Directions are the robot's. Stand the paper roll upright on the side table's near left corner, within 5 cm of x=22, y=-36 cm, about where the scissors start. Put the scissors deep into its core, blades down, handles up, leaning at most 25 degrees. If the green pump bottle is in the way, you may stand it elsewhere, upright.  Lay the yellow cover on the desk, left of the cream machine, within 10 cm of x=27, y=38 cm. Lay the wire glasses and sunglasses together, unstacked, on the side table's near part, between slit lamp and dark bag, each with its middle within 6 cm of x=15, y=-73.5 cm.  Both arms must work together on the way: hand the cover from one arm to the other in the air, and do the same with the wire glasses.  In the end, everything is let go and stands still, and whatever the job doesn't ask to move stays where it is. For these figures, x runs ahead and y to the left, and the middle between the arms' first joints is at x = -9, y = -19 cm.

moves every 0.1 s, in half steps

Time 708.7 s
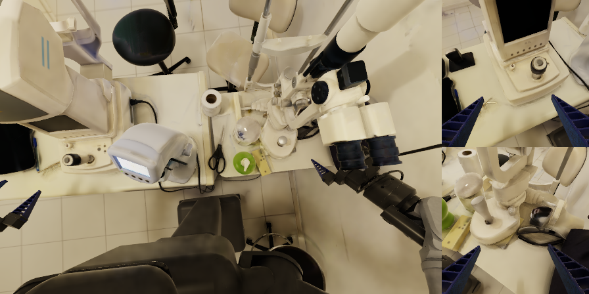C584 R588656264451559564579500561104e590576173 L359628235521561576596500473103e374584124

R500500500500500500465 L500500500500500500460
R500500500500500500465 L500500500500500500460
R500500500500500500479 L500500500500500500469
L500500500500500500487
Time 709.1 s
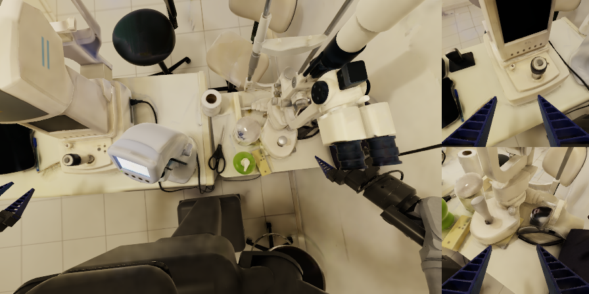C584 R588656264451559564579500561069e590576173 L359628235521561576596500473061e374584124

hold
hold
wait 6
R501498508502502500500e500502500
R505490529506508503500e502506504
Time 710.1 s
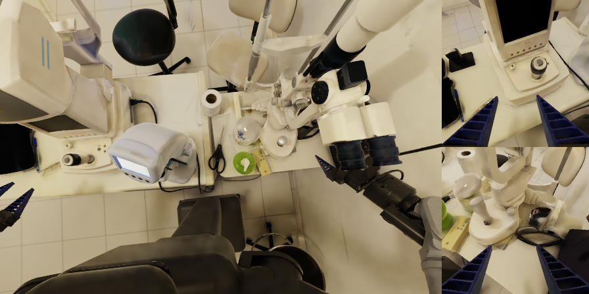C584 R588656265451559565579500561069e590576173 L359628235521561576596500473059e374584124

R511480558513518508500e503512508
R519470581519526512500e505518513
R529462598520534514500e506524517
R540456607522540517500e506528521
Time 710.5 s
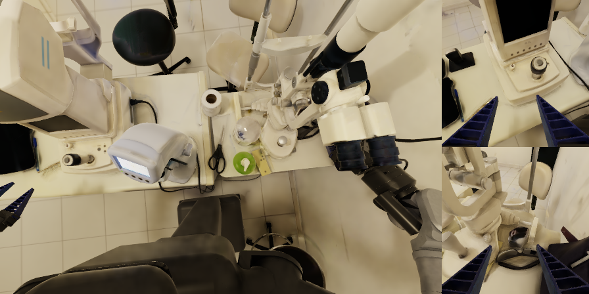C584 R594649284464544582592501540069e592581176 L359628235521561576596500473059e374584124

R546454610522544523500e507530527
R552460607517548528500e506532533
R561468598512552532500e506532535
R560482588508554535500e504530539
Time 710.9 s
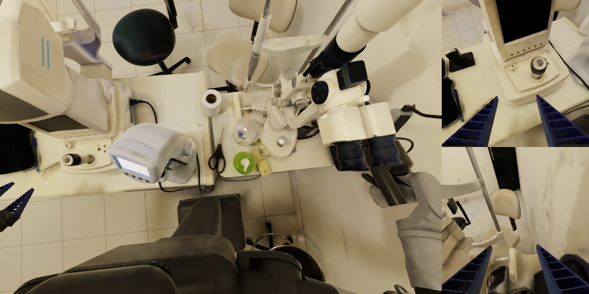C584 R607641305491528596598519504069e593587183 L359628235521561576596500473059e374584124

R554498575502552538500e503528543
R537516561495546542500e503524545
R525530549489544545500e501522546
R506544537483538544500e499518546
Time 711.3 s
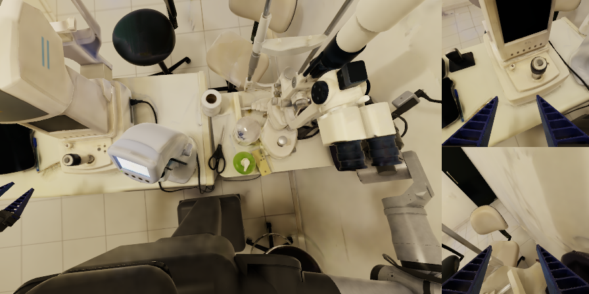C584 R615646317515535592582548468069e593592192 L359628235521561576596500473059e374584124

R485550526479532542500e497516544
R468554516477526542500e497512542
R452550511475520539500e495508540
R447544504476514533500e496504538
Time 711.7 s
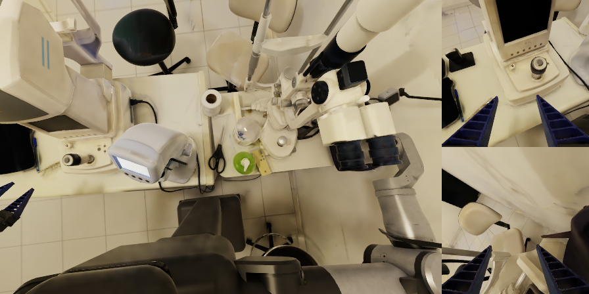C584 R608657319518556581556561445069e592594200 L359628235521561576596500473059e374584124

R446534500479510528500e496502532
R450528496481506522500e497502526
R460518497486502517500e498500520
R476508497491502509500e499500512
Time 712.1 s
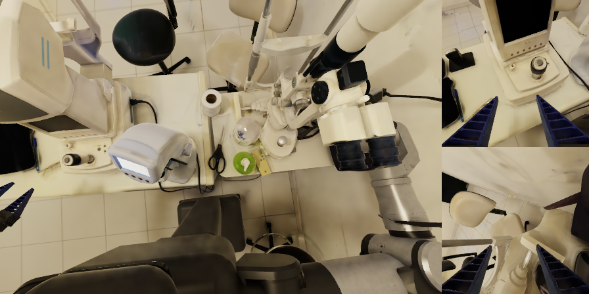C584 R598662319512567573545562436069e592595204 L359628235521561576596500473059e374584124

R494502499e500500504
hold
hold
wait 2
R502504498e500502502
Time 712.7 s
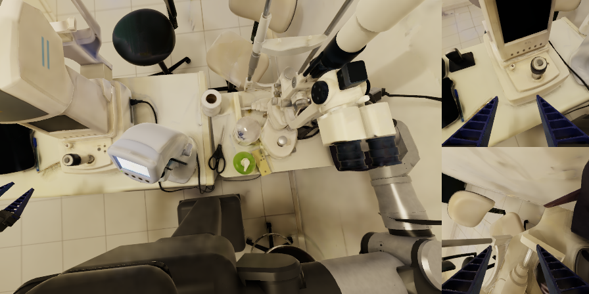C584 R598663319512569572544561434069e592595205 L359628235521561576596500473059e374584124

R513510493492502497500e497504506
R528520487484506496500e496508516
R534524482480506496500e494510521
R537530474474506495500e491512527
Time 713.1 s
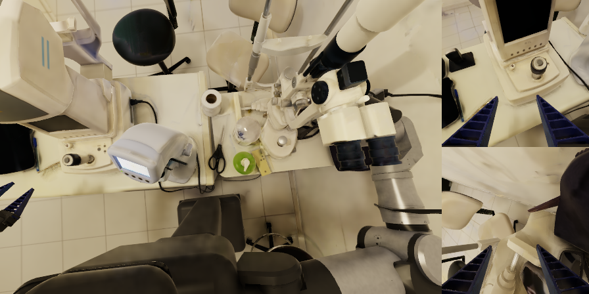C584 R604667315516577562544550426069e591596209 L359628235521561576596500473059e374584124

R534532466468508496500e488512535
R525530461464506500500e485512541
R511526455463502504500e485510543
R498518451463502508500e483506542
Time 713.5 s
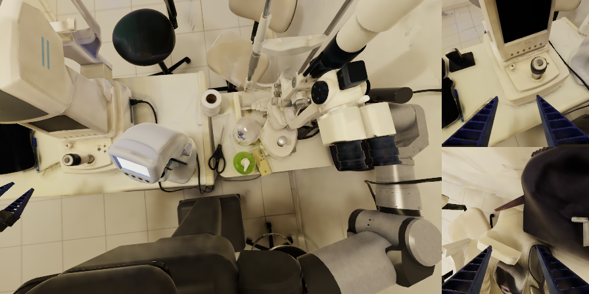C584 R608673305517591538542528414069e588598216 L359628235521561576596500473059e374584124

R488514450463500510500e483504542
R479506453467496510500e481502540
R473500457471496511500e484500534
R472494465477496511500e487498529
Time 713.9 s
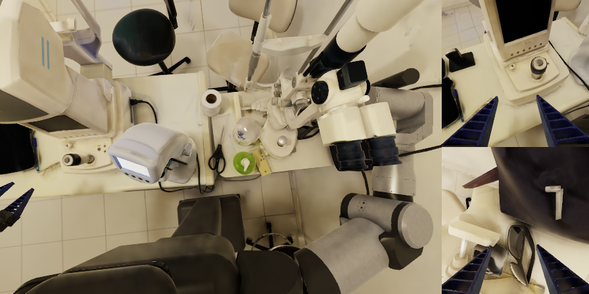C584 R603674295510598515543510410069e584598224 L359628235521561576596500473059e374584124

R477494473483496510500e489498523
R486496484489498507500e492498515
R493500495e495500507
hold
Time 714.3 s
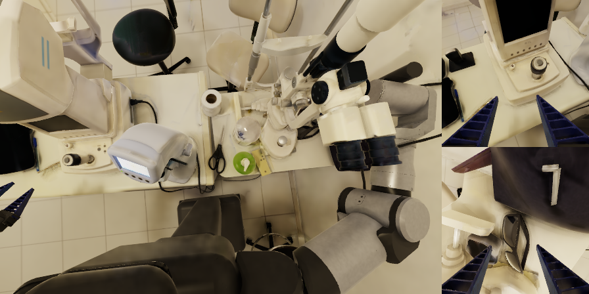C584 R601673292506599509544505410069e583598227 L359628235521561576596500473059e374584124

hold
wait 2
R500532502e493512505
R504590504e480534516
R504602498e476538517
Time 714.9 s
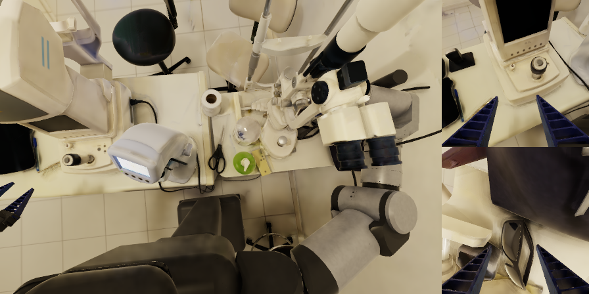C584 R601685293505599509544506411069e581602229 L359628235521561576596500473059e374584124

R503554494e487518509
R504508500
hold
hold
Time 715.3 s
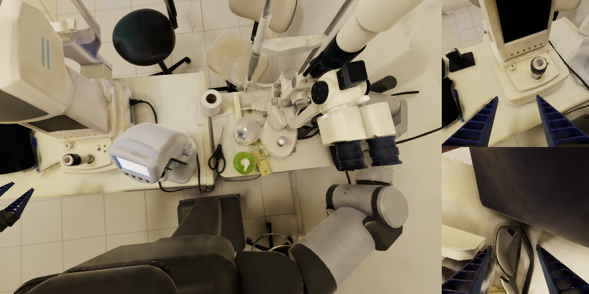C584 R601689292505600508544505410069e579604230 L359628235521561576596500473059e374584124

hold
R502498500500500500460
R500500502500500500460
R500500500500502500460
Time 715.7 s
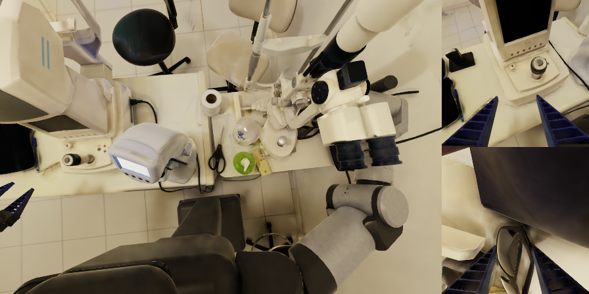C584 R601688292505600508544505410055e579604230 L359628235521561576596500473059e374584124

R500500500500500500460
R500500500500500500460
hold
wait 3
R500490498500498502490e502498496
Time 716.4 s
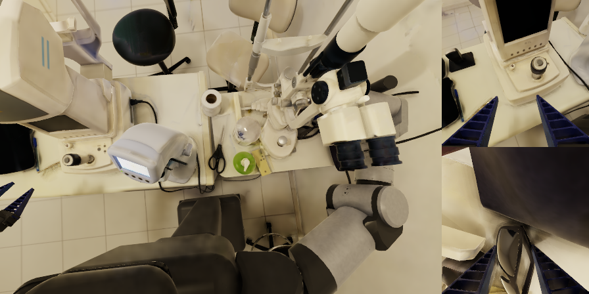C584 R601688292505600508544505410055e580603230 L359628235521561576596500473059e374584124

R501464492501494508490e507492495
R502434486502488516490e511484491
R500418484504484521490e511480493
R496424483504486521490e509482495
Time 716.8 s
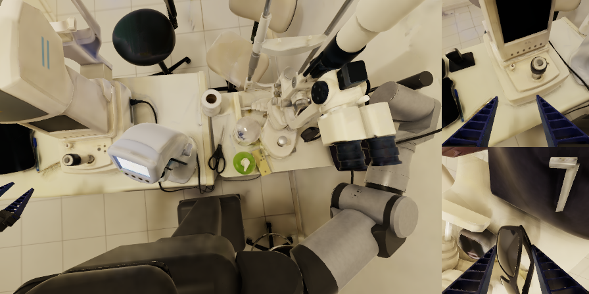C584 R600675289492599509552512415055e581601228 L359628235521561576596500473059e374584124

R497450488502490514490e506486497
R500480496501496506490e502494498
R500494500
hold
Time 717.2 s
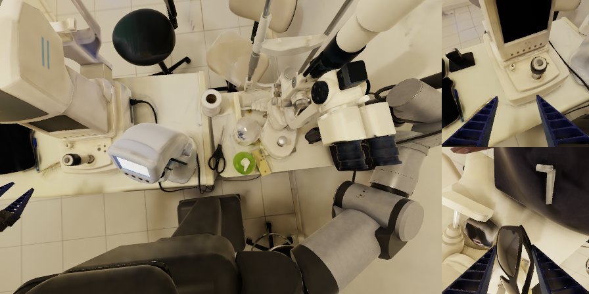C584 R600670288488599510554515417055e582599228 L359628235521561576596500473059e374584124

hold
hold
R498502500500496500490e500504496
R496510498502486498490e501508494
R494518495503474494490e499516492
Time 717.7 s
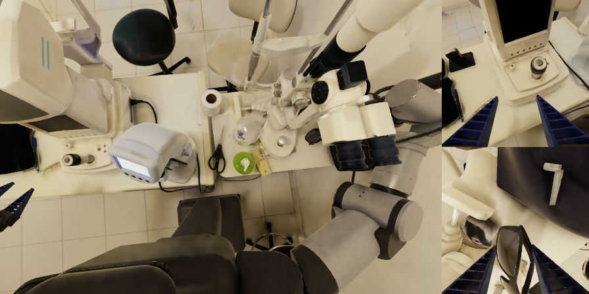C584 R600671288488599510557515419055e582600228 L359628235521561576596500473059e374584124

R493526491501462492490e497522494
R491530489501452492490e495526493
R491534487501446492490e495530489
R491534487503444492490e495532487
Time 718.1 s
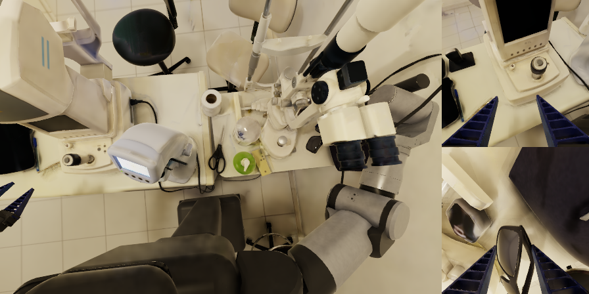C584 R599677286491599507582511444055e581605226 L359628235521561576596500473059e374584124

R493534487503442490490e494534483
R496532485503442490490e494534483
R495528487501444492490e494532483
R499524488501448492490e494528485
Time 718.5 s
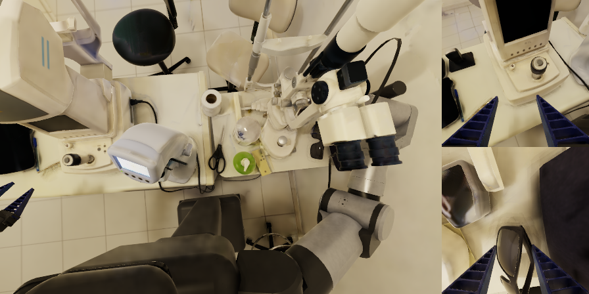C584 R599684283496600506599505489055e580612223 L359628235521561576596500473059e374584124

R499520490501454492490e494526483
R499516490501464494490e496522483
R501512494500474496490e495518487
R500508496500484496490e497512492
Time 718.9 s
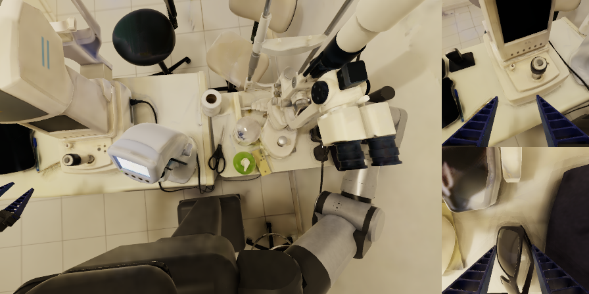C584 R599687281499600506599500513055e579616220 L359628235521561576596500473059e374584124

R498502498500494498490e499506494
hold
hold
hold
hold
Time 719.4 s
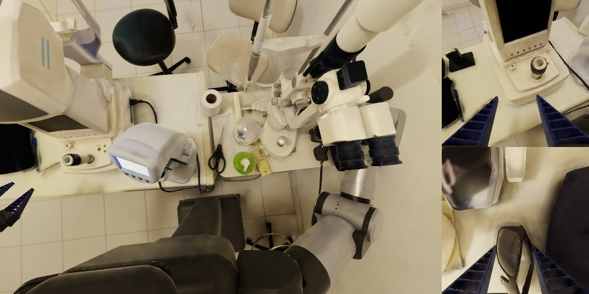C584 R599687281499600506599500514055e579617220 L359628235521561576596500473059e374584124

R500502500500498500514
R500502500500498500509
R500502500500500500506
hold
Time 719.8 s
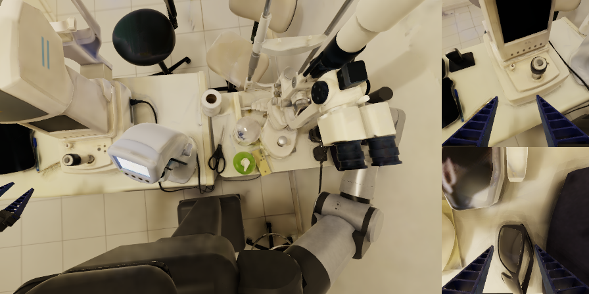C584 R599687281499600506599500515064e579617220 L359628235521561576596500473059e374584124

hold
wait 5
R500500502504500502500e503502492
R497500512514498504500e507506475
R495494526528496505500e513512453
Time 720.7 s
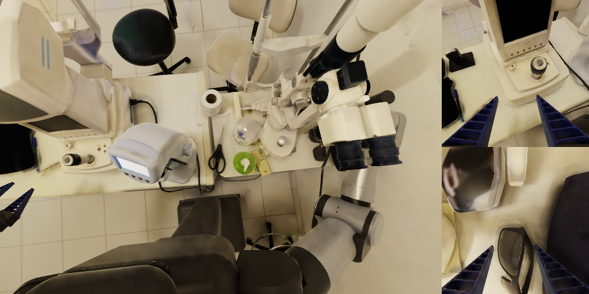C584 R598687283497599513599500516064e580617216 L359628235521561576596500473059e374584124

R494482532540494507500e516512429
R498462532549492508500e520510412
R501436528554492504500e520502400
R503410523556494500500e516492393
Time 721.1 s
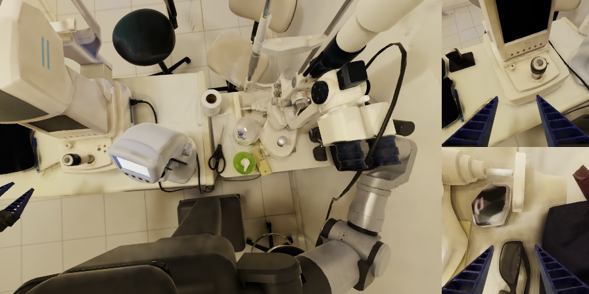C584 R597678290492588548598498520064e583618198 L359628235521561576596500473059e374584124

R498388516555494498500e512482393
R494378503551494496500e508472398
R486376496545492493500e503466408
R483390490535492492500e501466424
